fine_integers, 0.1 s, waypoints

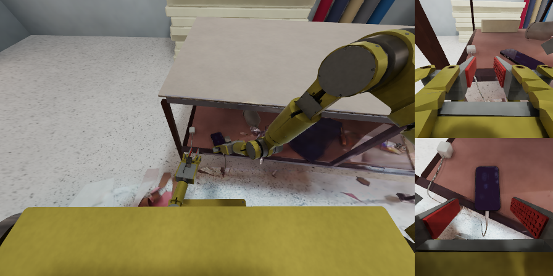R 482 -93 74, 54 18 -82, 31 -95 0, 83. L 453 71 62, 94 -17 -31, -17 -99 1, 32. Base. Camera 61 -1 770, 56 0 -83, 0 -100 0
48181,-9289,7413,-28745,-4606,-9042,8300,45317,7130,6194,24488,-2026,17790,3164,0,0,0

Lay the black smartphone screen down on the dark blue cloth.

51181,-9297,3413,-28784,-4534,-9013,8300,45305,7186,6173,24442,-2076,17822,3336,-2,-3,0
